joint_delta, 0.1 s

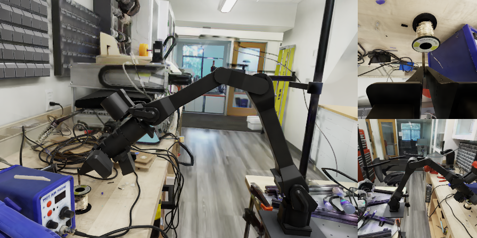R joints -4 116 82 -9 -12 169, 548 0 107, 73 16 -66, -21 98 0, 3. Camera 285 562 381, 4 -98 -21, -100 -6 6

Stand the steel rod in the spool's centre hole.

R494506485524488501497
